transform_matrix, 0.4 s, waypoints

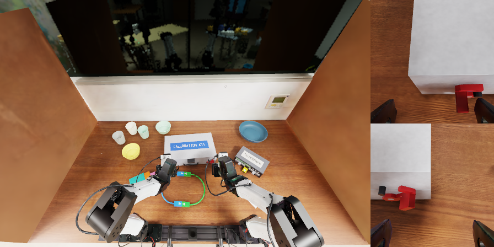R 325 -163 79, 74 5 -68, 8 -100 1, 66. L 325 151 60, 74 7 -67, 9 -100 -1, 66. Camera -75 20 878, 68 2 -74, 1 -100 -2
right matrix: 0.673 0.079 0.735 0.325 0.061 -0.997 0.051 -0.163 0.737 0.011 -0.676 0.079; gripper: 0.066
left matrix: 0.666 0.089 0.740 0.325 0.054 -0.996 0.072 0.151 0.744 -0.008 -0.668 0.060; gripper: 0.066

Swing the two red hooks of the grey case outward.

right matrix: 0.671 0.086 0.737 0.327 0.063 -0.996 0.058 -0.163 0.739 0.007 -0.674 0.080; gripper: 0.065
left matrix: 0.667 0.079 0.741 0.323 0.050 -0.997 0.061 0.163 0.744 -0.004 -0.668 0.059; gripper: 0.065
